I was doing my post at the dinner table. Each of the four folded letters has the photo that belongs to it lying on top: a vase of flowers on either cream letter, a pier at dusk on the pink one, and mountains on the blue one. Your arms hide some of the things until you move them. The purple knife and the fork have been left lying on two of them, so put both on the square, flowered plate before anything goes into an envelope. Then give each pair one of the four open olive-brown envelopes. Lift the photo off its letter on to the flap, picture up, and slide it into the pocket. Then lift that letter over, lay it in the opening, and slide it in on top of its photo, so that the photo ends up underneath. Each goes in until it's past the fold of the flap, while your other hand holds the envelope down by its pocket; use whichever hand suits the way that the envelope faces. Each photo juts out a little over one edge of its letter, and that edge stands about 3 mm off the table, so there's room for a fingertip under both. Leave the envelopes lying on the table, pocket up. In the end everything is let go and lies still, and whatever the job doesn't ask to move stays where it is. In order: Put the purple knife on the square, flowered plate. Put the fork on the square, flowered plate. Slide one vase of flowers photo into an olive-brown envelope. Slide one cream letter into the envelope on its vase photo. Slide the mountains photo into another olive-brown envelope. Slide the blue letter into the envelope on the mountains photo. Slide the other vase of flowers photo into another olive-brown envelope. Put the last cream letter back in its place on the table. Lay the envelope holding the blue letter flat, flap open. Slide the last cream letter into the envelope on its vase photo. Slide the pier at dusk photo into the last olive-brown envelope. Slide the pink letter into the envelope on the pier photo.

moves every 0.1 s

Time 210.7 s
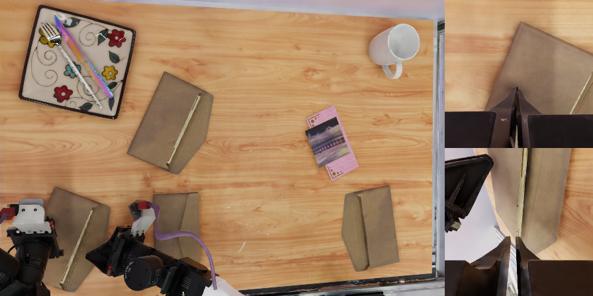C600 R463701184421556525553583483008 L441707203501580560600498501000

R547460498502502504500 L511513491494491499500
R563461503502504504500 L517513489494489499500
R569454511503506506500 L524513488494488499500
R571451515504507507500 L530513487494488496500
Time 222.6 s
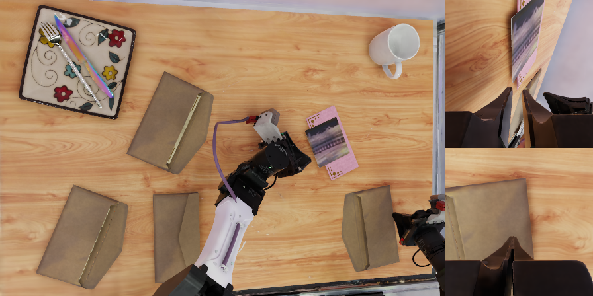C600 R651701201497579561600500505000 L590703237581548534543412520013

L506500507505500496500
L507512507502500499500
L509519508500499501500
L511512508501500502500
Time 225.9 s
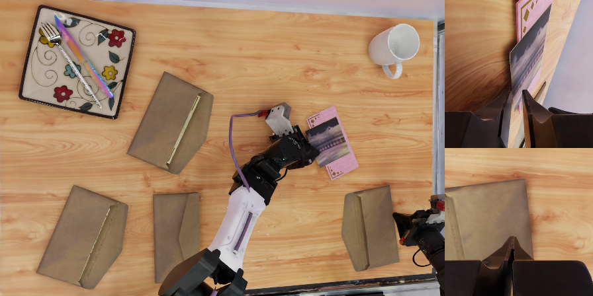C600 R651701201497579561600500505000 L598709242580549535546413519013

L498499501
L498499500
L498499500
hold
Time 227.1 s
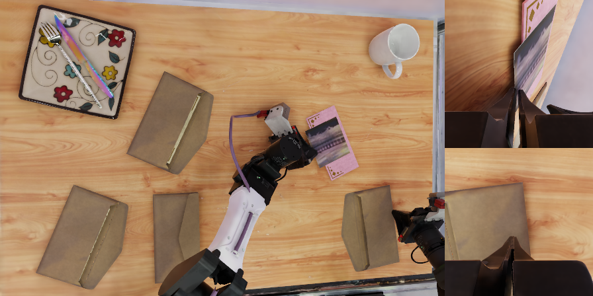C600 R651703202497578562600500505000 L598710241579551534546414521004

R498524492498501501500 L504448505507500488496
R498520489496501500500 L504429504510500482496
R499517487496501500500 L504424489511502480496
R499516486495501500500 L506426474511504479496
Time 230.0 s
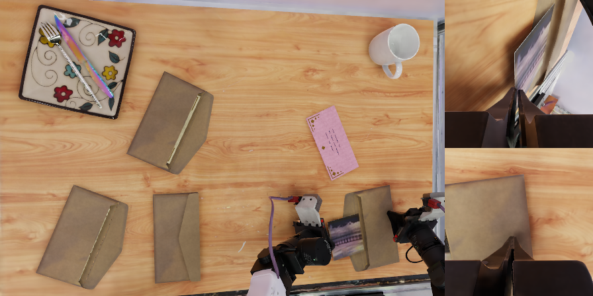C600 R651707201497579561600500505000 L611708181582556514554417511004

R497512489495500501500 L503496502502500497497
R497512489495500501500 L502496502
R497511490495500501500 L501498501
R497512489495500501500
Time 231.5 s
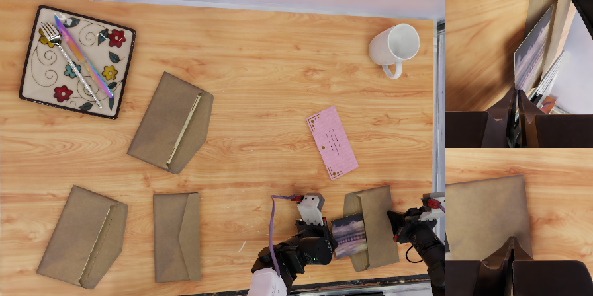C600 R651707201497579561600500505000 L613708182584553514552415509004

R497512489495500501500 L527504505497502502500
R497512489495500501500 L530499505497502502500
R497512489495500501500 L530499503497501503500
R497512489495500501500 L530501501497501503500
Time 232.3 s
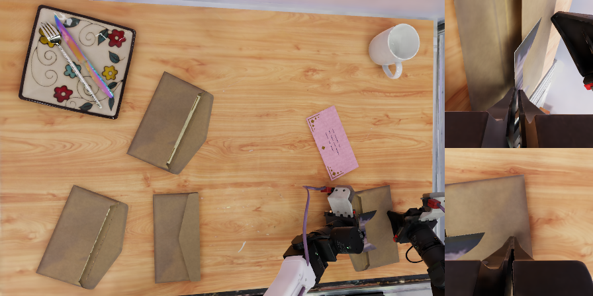C600 R651707201497579561600500505000 L632708186585552512552415507004

R497512489495500501500 L510503501497499502500
R497512489495500501500 L504501500497499502500
R497512489495500501500 L503500500497499502500
R497512489495500501500 L502500500498499502500
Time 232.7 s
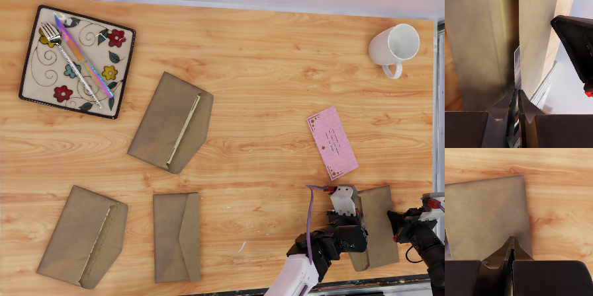C600 R651707201497579561600500505000 L634709186584553511552415507004

R497512489495500501500
R497512489495500501500
R497512489495501501500
R497512489495501501500
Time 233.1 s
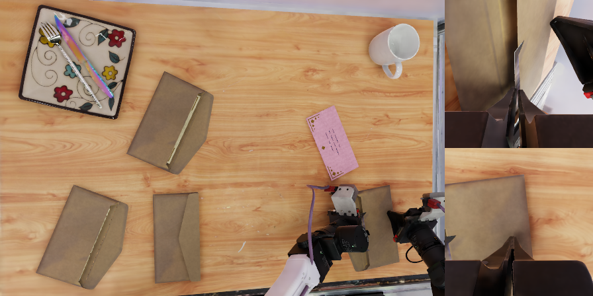C600 R651707201497579561600500505000 L634708186584553511553415508004

R497512489495501501500
R497512489495501501500
R497512489495501501500
R497512489495501501500
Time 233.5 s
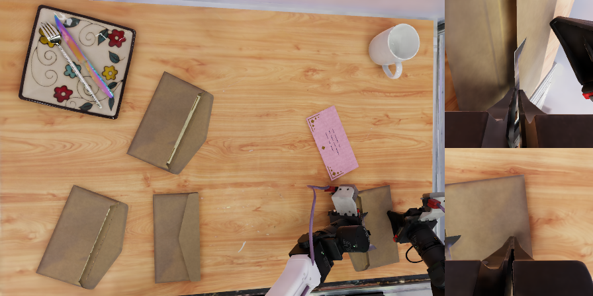C600 R651707201497579561600500505000 L634708186584554511553416509004

R497512489495501501500
R497511489495501501500
R497512489495501501500 L499502500499500500514
R497512489495501501500 L499502500499500500506
R497512489495501501500
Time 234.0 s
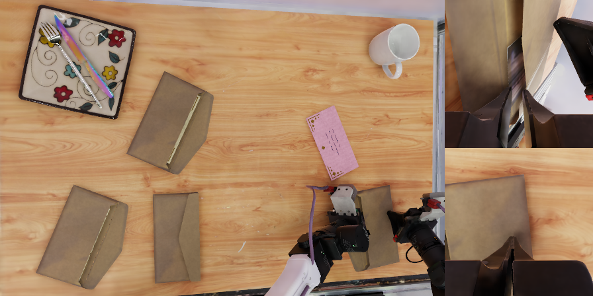C600 R651707201497579561600500505000 L634709186583554511554416510013

R497512489495501501500 L500499500500500499495
R497512489495501501500 L500498501
R497512489495501501500 L500497501
R497512489495501501500 L500498501
R497512489495501501500 L491493499500500504500
R497512489495501501500 L483489498499500508500
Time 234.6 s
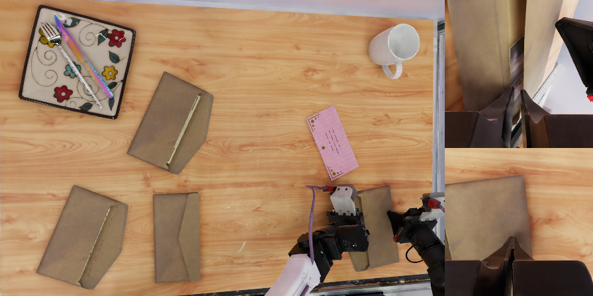C600 R651707201497579561600500505000 L634710186583555511554417510009

R497512489495501501500 L478473497500500505500
R497512489495501501500 L475456496501501500500
R497512489495501501500 L468445509503499495500
R497512489495500501500 L466434524505498490500
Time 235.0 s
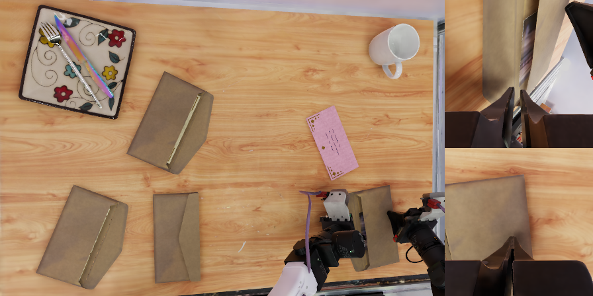C600 R651707201497579561600500505000 L626706183580560510558420513009

R497512489495501501500 L462442547506495488500
R497512489495501501500 L459454567506493488500
R497512489495501501500 L457468575506492489500
R497512489495501501500 L456478573506492491500
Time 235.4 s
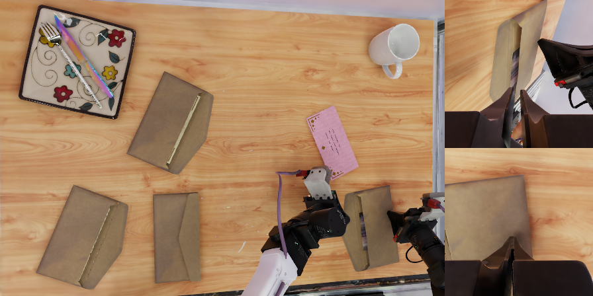C600 R651707201497579561600500505000 L612699204581555521552416517009

R497512489495501501500 L457479567506493492500
R497512489495501501500 L459473564506494491500
R497512489495501501500 L461468566507494490500
R497512489495501501500 L460469567508494490500
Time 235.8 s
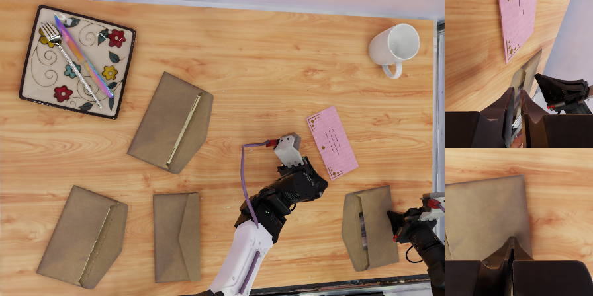C600 R651707201497579561600500505000 L598699225579552532547415523009

R497512489495501501500 L475484555508496491500
R497512489495501501500 L492499541507498492500
R497512489495501501500 L510512522506502495500
R497512489495501501500 L519523507503504498500
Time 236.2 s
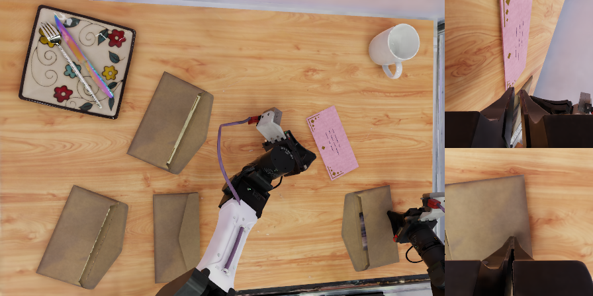C600 R651707201497579561600500505000 L592702240579547539541412523009

R497511489495501501500 L518523502501504501500
R497512489495501501500 L518515501501504501500
R497512489495501501500 L518503504502504501500
R497512489495501501500 L515499504502503502500
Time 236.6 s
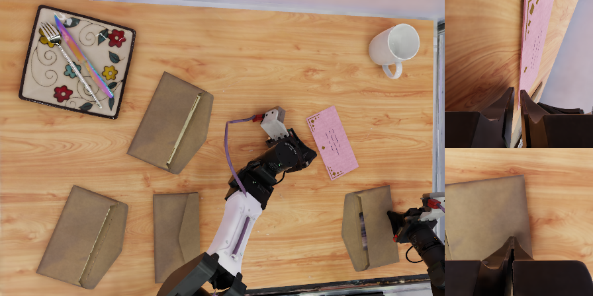C600 R651707201497579561600500505000 L597708241579548537543413523009

R497512489495500501500 L510499502501503502500
R497512489495501501500 L505500499501502502500
R497512489495501501500 L502502498500502502500
R497512489495501501500 L501502498
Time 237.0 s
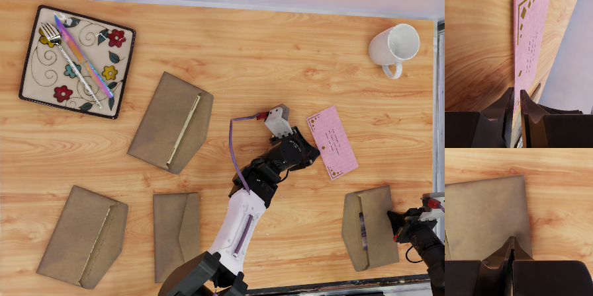C600 R651707201497579561600500505000 L598708241579549537543413523009

R497512489495500501500 L502501498
R497512489495500501500 L502500499
R497512489495501501500 L502499499
R497512489495501501500 L502499499
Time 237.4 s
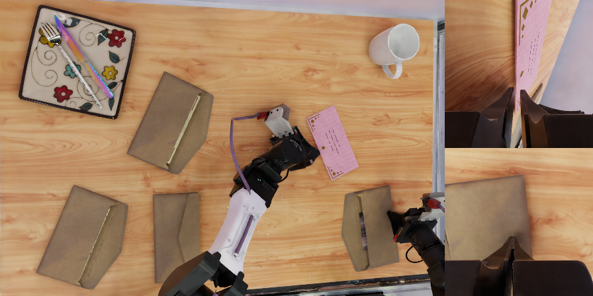C600 R651707201497579561600500505000 L599708241579550536545413522009

R497512489495501501500 L501500498
R497512489495501501500
R497512489495501501500
R497512489495501501500
R497512489495501501500
R497512489495501501500 L501508499
R497512489495501501500 L501516498
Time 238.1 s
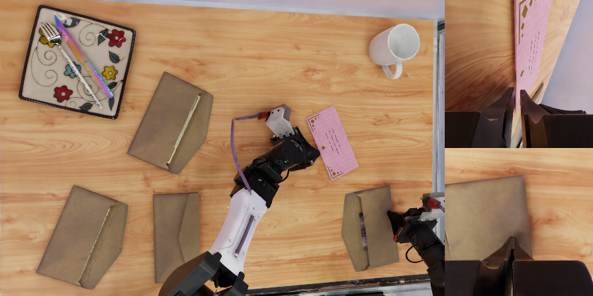C600 R651707201497579561600500505000 L599709241579550536545414522009

R497512489495501501500 L511517502499500501500
R497512489495501501500 L521513507
R497512489495501501500 L521512507499500501491
R497512489495501501500 L514511503498499503492
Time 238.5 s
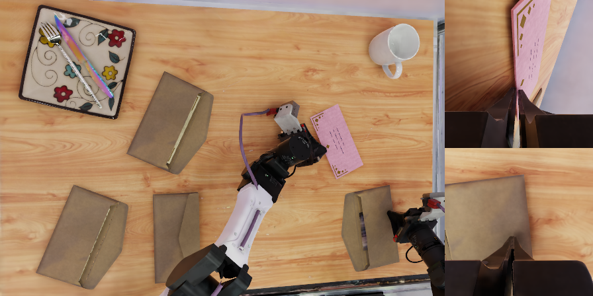C600 R651707201497579561600500505000 L605710243581547536543412519003

R497512489495501501500 L506504502497499503500
R497512489495501501500 L504495504498498503500
R497512489495501501500 L502496504498498502500
R497512489495501501500 L500497503
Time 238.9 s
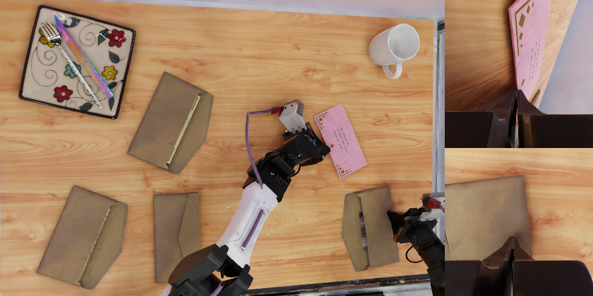C600 R651707201497579561600500505000 L607709244580549535545413520002

R497512489495501501500 L500488503500498500499
R497512489495501501500 L501476504502498498499
R497512489495501501500 L497458502503498496499
R497512489495501501500 L493441499503498494499
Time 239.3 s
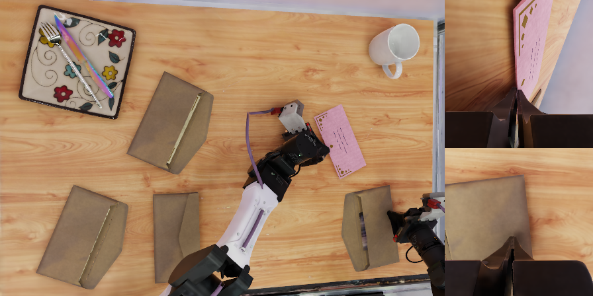C600 R651707201497579561600500505000 L607709243580550534546413521002

R497512489495501501500 L491435479503501495499
R497512489495501501500 L491431461503503496499
R497512489495501501500 L495443442503506498499
R497512489495501501500 L501459430502508500499
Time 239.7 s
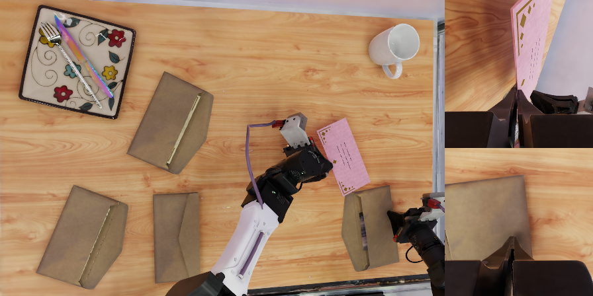C600 R651707201497579561600500505000 L604698231580551530547414520002

R497512489495501501500 L503475424502509501499
R497512489495501501500 L500484426501509503499
R497512489495501501500 L497485430502508503499
R497512489495501501500 L497480434503507502499
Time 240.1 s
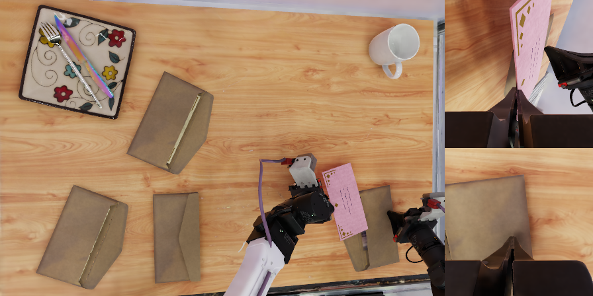C600 R651707201497579561600500505000 L605698205580557518555418517002

R497512489495501501500 L499479436503506501499
R497512489495501501500 L501481437503506501499
R497512489495501501500 L508494456503504500499
R497511489495501501500 L512506474
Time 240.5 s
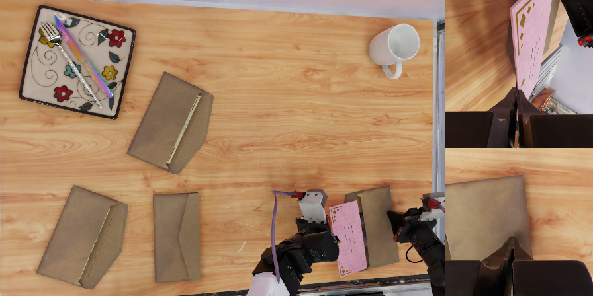C600 R651707201497579561600500505000 L607697184580560509559420509002

R497512489495501501500 L514516495
R497512489495501501500 L514525506501496499499
R497512489495501501500 L513525509500496500499
R497512489495501501500 L514513509500497499499
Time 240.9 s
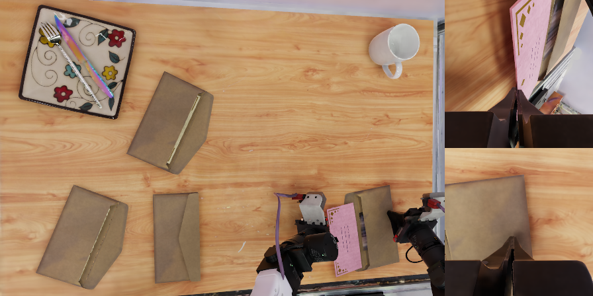C600 R651707201497579561600500505000 L610706182578562509561422509002

R497512489495501501500 L513495508501497496499
R497512489495501501500 L509490507502497496499
R497512489495501501500 L505493505501497497499
R497511489495501501500 L504494505501497498499
